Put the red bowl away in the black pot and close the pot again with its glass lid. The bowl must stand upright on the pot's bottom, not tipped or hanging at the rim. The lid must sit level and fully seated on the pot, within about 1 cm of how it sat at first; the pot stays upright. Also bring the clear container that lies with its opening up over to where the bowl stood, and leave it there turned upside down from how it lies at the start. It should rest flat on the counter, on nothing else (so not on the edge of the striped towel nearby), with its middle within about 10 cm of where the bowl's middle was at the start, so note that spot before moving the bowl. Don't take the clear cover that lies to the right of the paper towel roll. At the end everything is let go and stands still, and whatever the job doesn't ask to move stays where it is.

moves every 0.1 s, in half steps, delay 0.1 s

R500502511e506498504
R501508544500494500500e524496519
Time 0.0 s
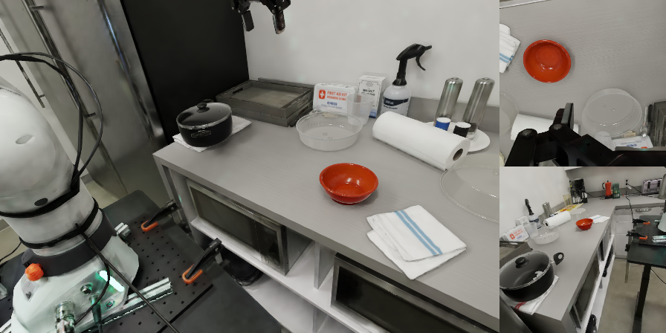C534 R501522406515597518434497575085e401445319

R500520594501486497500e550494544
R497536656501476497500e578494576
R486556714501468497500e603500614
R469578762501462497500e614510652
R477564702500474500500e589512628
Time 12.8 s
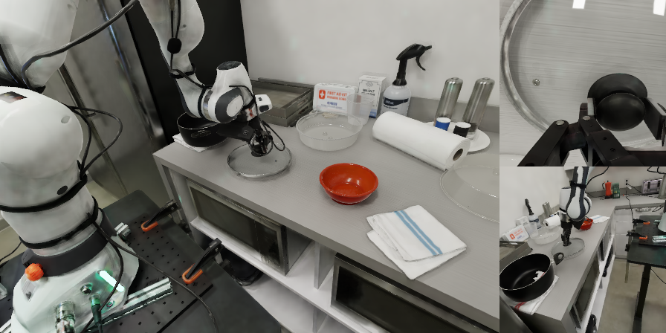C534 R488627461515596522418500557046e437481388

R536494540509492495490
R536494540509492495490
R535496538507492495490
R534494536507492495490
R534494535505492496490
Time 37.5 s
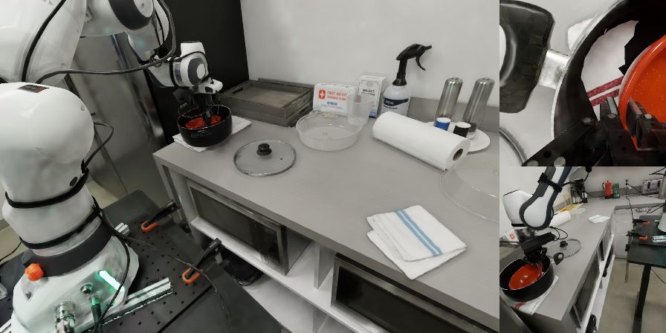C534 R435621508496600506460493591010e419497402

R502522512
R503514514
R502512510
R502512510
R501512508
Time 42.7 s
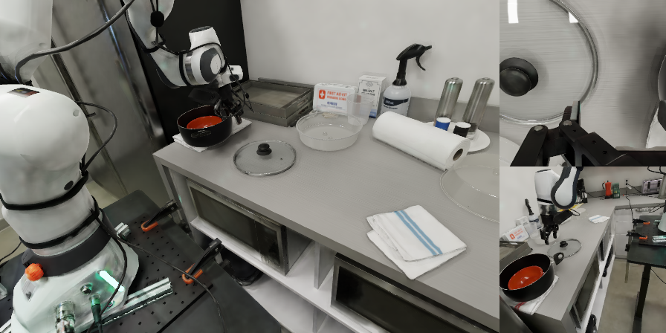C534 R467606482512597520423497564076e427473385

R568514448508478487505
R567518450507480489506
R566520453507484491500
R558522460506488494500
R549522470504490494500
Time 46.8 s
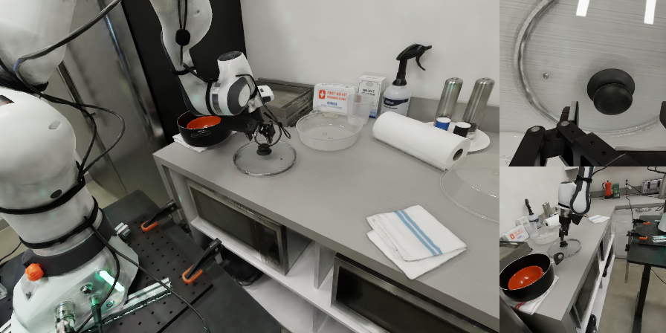C534 R490621463516596525416500554076e442478383

R513532519504500499492
R513528519504500499492
R511526517
R511526517
R510524516
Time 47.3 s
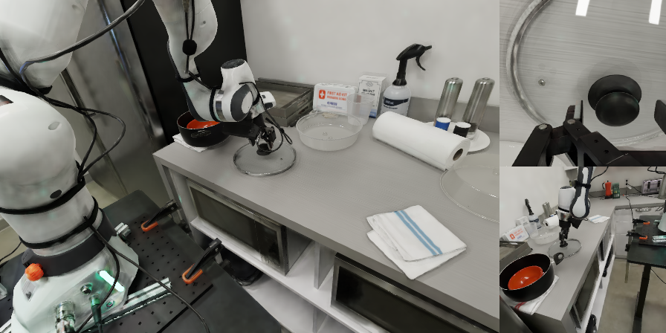C534 R491626465516596525416500554068e444482385

R510524516
R509522514
R507516514
R507510512
R506506511
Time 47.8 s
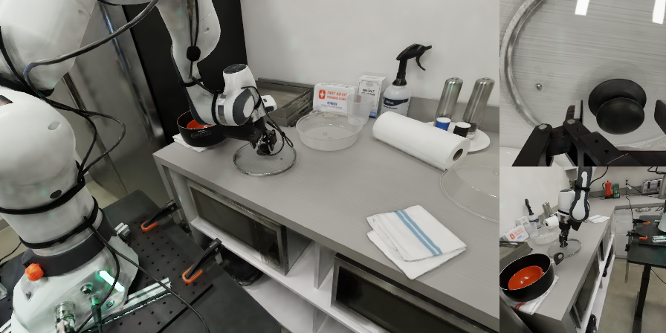C534 R492629465516596525416500554068e445485386

R505502509
R505502509
R505504507
R501504504
hold
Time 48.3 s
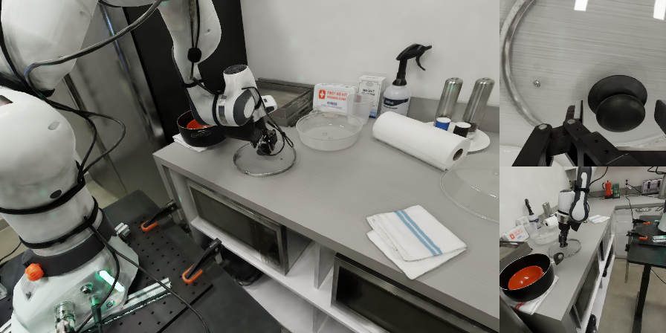C534 R493629467517595526416500554068e445486387

hold
hold
hold
hold
R500498500500500500460
R500498500500500500460
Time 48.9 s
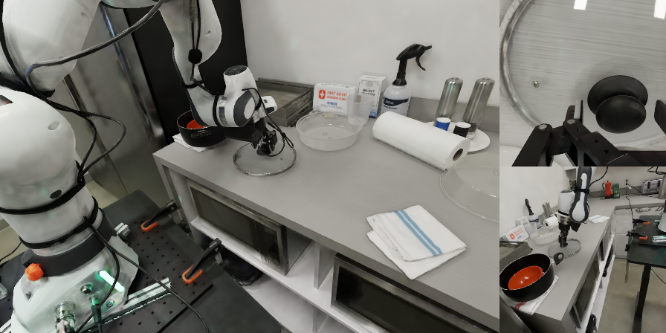C534 R493629467517595526416500554066e445486387

R500498500500500500460
R499498498500500500460
R499500498498500501460
R499500496498500501460
R499500496498500501460
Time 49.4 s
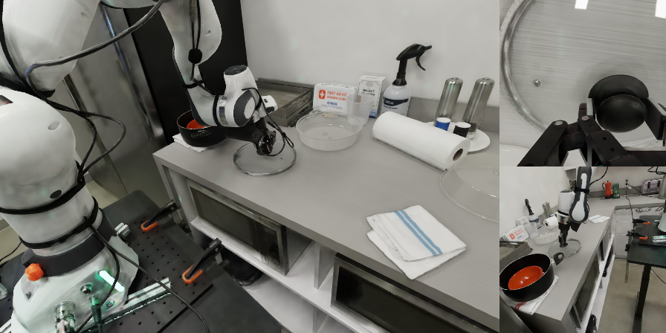C534 R493629467517595526416500554048e445486387

hold
hold
hold
hold
hold
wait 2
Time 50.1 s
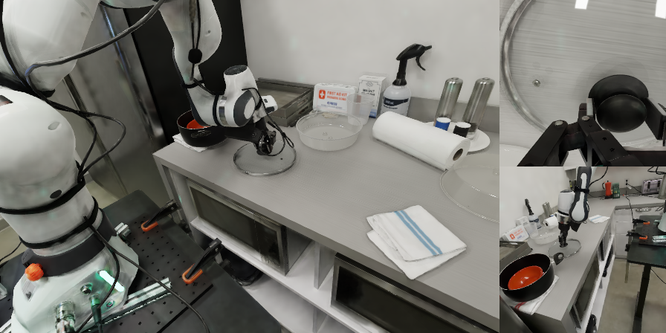C534 R493629467517595526416500553048e445486387

hold
R499488498
R499476498
R497448499
R497422499
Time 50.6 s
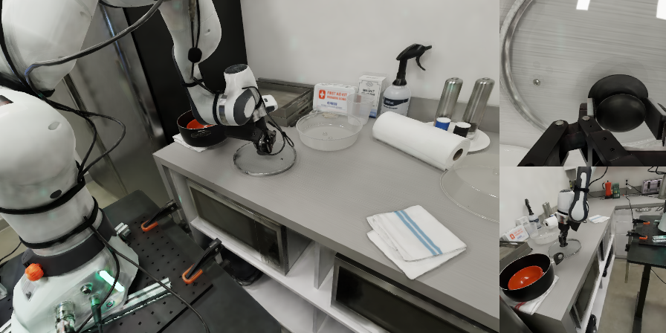C534 R493628466516596525416500554046e444484386

R498398501
R497378503
R496368501
R495366498
R490370497504496499490
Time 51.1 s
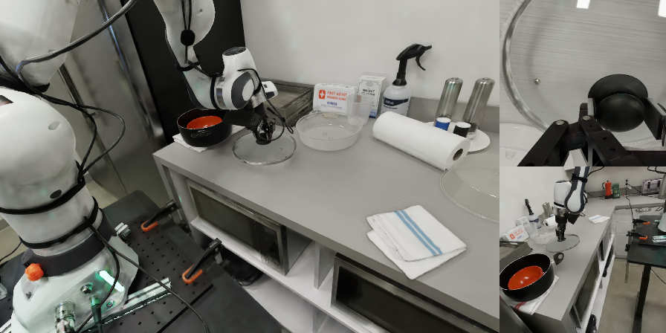C534 R493614468516596524416500555046e441476381

R487372500504496499490
R476382511506492498490
R466390523505490496490
R453410536505488496490
R442428546503486497490
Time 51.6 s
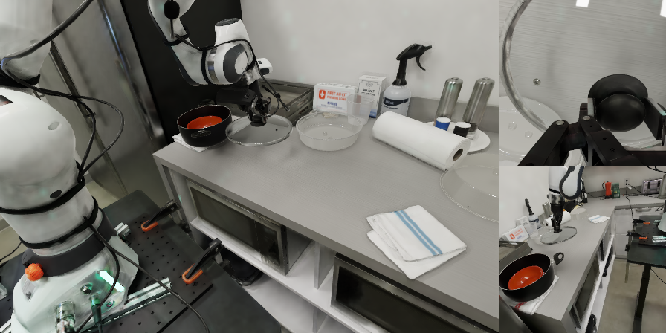C534 R489597471515596524415500552046e436468376

R437448555503484497490
R436460564505484496490
R440466570505484496490
R444470575504486494490
R448472578504486494490
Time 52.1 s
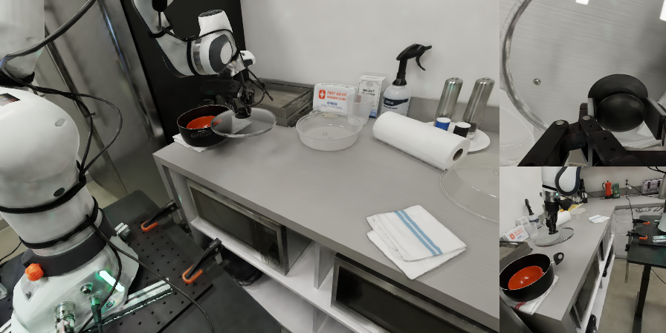C534 R474594479511596525410499544046e432466376

R450476584506486494490
R450480586506486494490
R453482587506488494490
R453484587506488494490
R452482590506488494490
